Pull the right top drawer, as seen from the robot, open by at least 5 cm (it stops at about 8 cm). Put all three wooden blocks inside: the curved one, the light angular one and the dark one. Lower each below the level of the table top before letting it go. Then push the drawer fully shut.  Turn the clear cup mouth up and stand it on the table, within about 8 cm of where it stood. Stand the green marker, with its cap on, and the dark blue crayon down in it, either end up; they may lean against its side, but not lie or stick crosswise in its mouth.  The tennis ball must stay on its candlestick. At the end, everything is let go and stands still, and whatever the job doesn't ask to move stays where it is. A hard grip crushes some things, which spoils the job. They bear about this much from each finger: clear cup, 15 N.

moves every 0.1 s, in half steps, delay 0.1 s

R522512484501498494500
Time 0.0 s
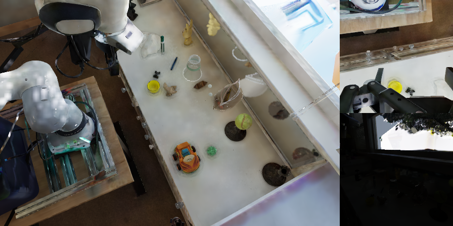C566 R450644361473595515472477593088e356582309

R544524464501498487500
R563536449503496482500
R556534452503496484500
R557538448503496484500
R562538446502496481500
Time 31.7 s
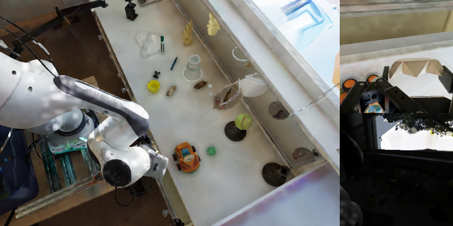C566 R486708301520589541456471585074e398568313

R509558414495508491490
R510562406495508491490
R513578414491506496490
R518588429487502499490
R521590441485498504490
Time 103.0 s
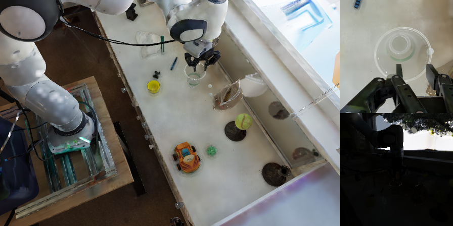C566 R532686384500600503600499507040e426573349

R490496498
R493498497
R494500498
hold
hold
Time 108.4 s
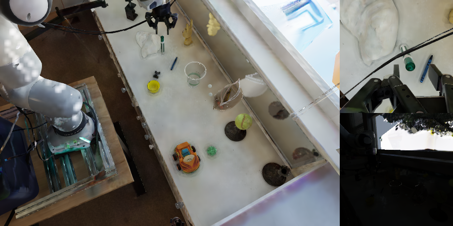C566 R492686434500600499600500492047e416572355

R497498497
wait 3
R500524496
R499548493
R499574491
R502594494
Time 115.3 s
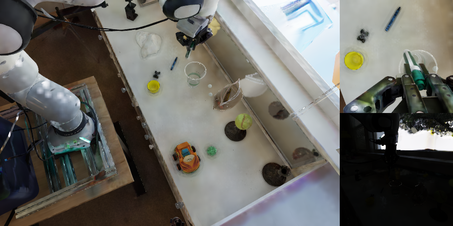C566 R523665391492598516598504521018e419569339

R553536458510482502490
R547538468507484503490
R536560478506488502490
R525576493504492502490
R518594503
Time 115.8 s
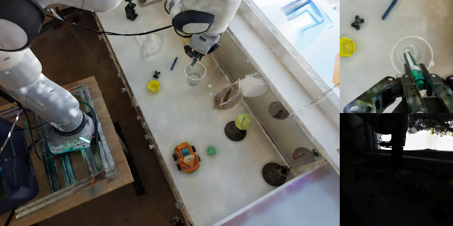C566 R527673385488598519596506528018e424571344

R519576506
R516584503
R514588504
R512598503504500495490
R511596500
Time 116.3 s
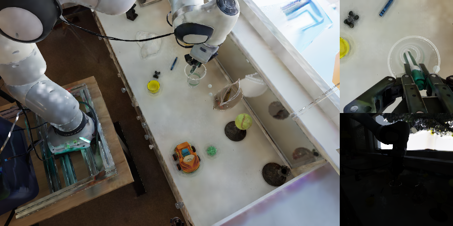C566 R528686386488598518595507529018e428574350

R512588498
R512562498504498495490
R514538497504498495490
R513520499506498496490
R512510498506500496490
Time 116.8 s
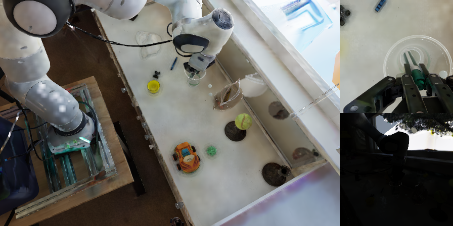C566 R528696387487598517595507529018e431576354

R512508498506500496514
R512508498506500496514
R510508498504498495514
R505508498503498497507
R500508500
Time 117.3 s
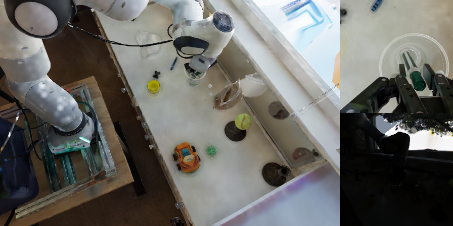C566 R530696386489597519595505530032e432577354

R497506501
hold
hold
hold
hold
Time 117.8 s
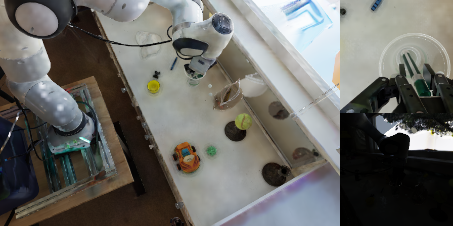C566 R529697386489597520595504530032e431576353

hold
R503468493
R508436486
R511404481
R508382475
R501402478
R494434484498504506500
R488466486495504507500
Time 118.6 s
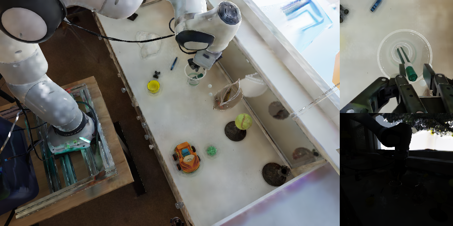C566 R532683384492597522595501531032e429574349

R490484489493504506500
R491490490493504506500
R491490492493504506500
R494490493494502504500
R497490497
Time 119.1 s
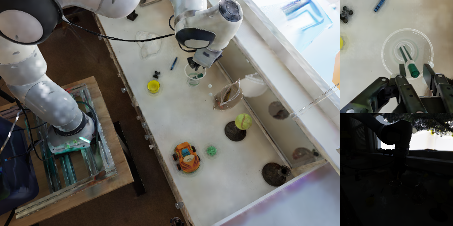C566 R531682383490597520595504530032e428573347

R498492499
R497494501
hold
hold
hold
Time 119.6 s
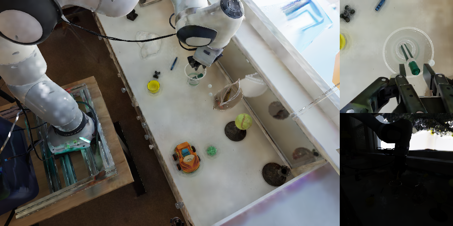C566 R531681383489598519595505530032e428573347

hold
hold
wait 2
R479510519504514500500
R457516538507530499500
R439524554509540495500
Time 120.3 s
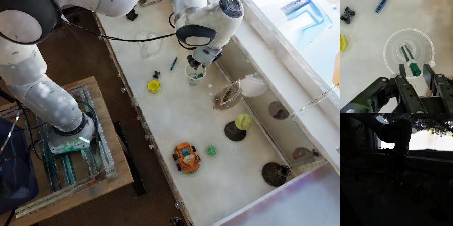C566 R530681385489597520597506524032e426573346

R428526565511546494500
R421526566514548493495
R420524564514548493495
R422522560514548493495
R423520558512548492500
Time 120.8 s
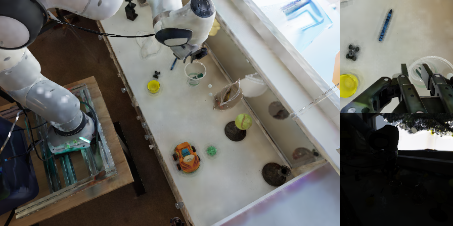C566 R517687397498596526600503495027e420570341

R429526554512548492500
R436530547512544492500
R452526531509532493500
R468530519507524494500
R483532510507518494500
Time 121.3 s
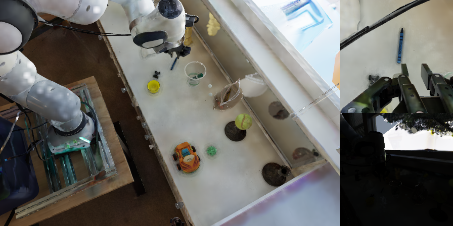C566 R505692407507595529596501473026e415568337

R492532508506514496500
R497532507506512496500
R502530505504510495500
R505530504502508494500
R507530503502506494500
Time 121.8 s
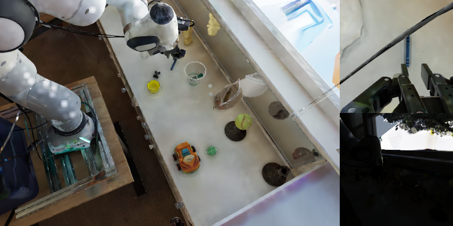C566 R502697408509594531594502466026e415568339

R507530503501506494500
R508528501501504494500
R509526499501502494500
R512520498
R514514497
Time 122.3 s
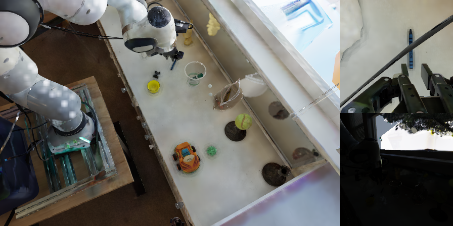C566 R501700409510594532593502464026e416569341

R514510497
R514508497
R514508497
R511510496
R508508497
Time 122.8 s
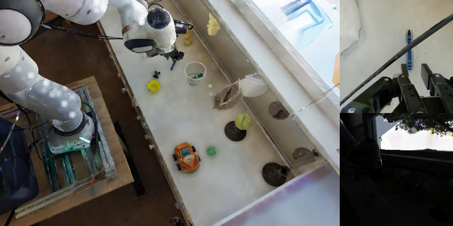C566 R502701409512594532593501464026e416569342

R503504497
R503500497
hold
R502496496
hold
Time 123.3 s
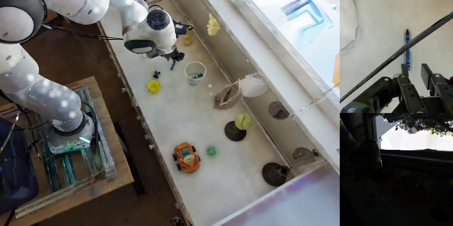C566 R503702409513594532593499464026e417569343

hold
hold
R499496502
R499496502
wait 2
R501526507
R505556513500498500500
R506558511
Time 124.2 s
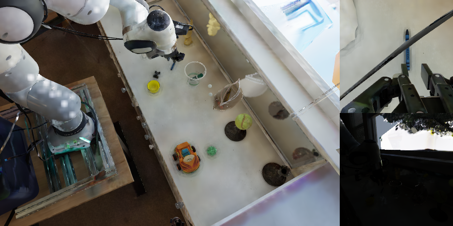C566 R502703410512593534593501464026e418570346

R517578516
R524590521494498499500
R524574519
R525560513494500498500
R525542508
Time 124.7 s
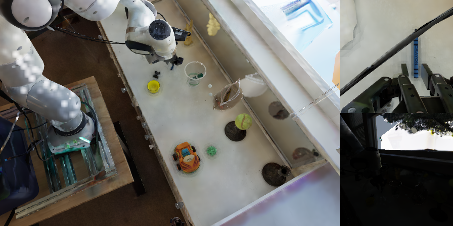C566 R502714412511594533594502465026e421573355

R521530507
R517524505
R515520505
R514516502
R513514501
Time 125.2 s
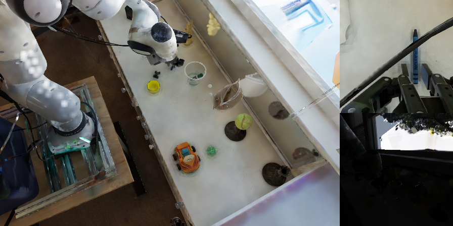C566 R503717413511594533594501465026e423575359

R513514501
R511512500
R511512500
R511512500496500498474
R508510501498500499474
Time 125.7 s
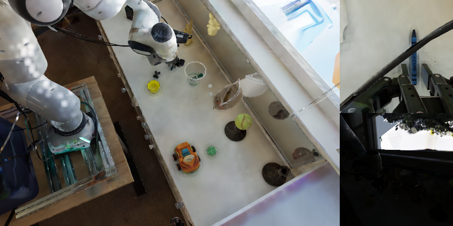C566 R504718413512594533594500465023e424576360

R504506502498500499477
R502502501500500500486
R500500500500500500494
R498500499500500500494
R498500499500500500494
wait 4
R498474495
R495450491
R492428483
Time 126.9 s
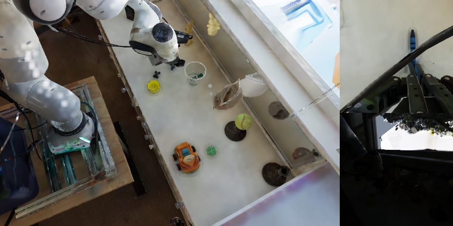C566 R506717413513594531594498466006e423575359

R483410479
R470426483505502504494
R462450488504502506494
R460474491503502508494
R464488493501502509494
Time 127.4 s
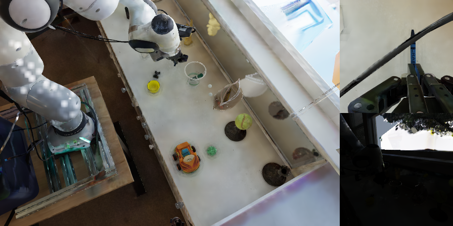C566 R508707411515594532594496466006e421572353

R467494495501502509494
R472494494501502509494
R477492497501500507494
R484490497
R492492499
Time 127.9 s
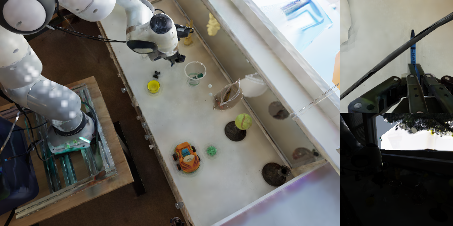C566 R504707410512594531594500465006e419571350

R497496501
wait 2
R504504502
R504504500
R504504500
R504504500
R504504500
R504504500
R504504500
R516484489489490495494
R526466481477478492494
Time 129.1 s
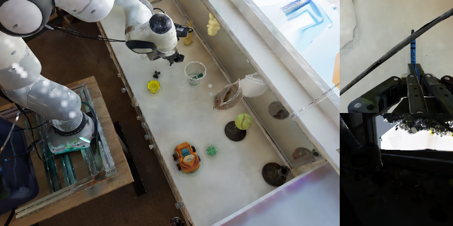C566 R503706410512594531594499467006e419571348

R533446475469470491494
R534430476466468492494
R534422476466466492494
R534420476466466492494
R535422474466466492494
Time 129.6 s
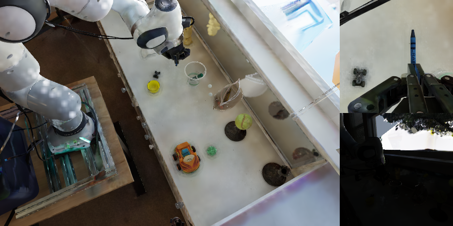C566 R510697403513599510599488490006e418570344

R535424474465466491494
R537426475465464491494
R537426475463464490494
R534432478463462490494
R529438482463460490494
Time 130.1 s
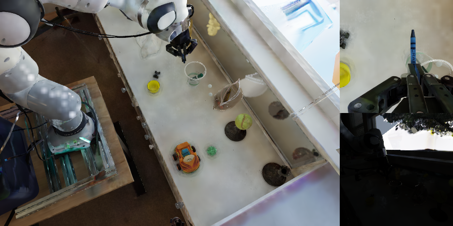C566 R517685396519597489597482515006e417569342

R526448485465458491494
R524456489462458492494
R522462490462456492494
R522464490461456494494
R523468492461456494494
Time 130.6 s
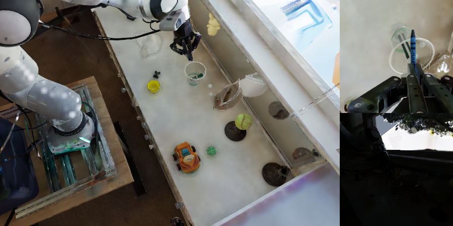C566 R523678391531591472589483542006e417569342

R524468491459458493494
R525470493459458493494
R525470493459456493494
R524476495459458493494
R522484494461458494494
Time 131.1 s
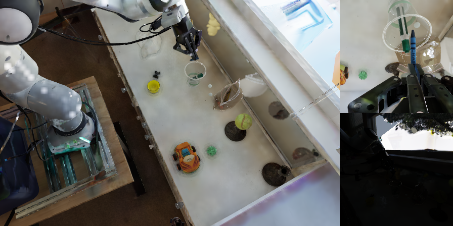C566 R528672387545579459575491565006e416569343

R513524499470468498494
R503562503480478502494
R499578508488484503494
R498594514494488504494
R500600515499492502494
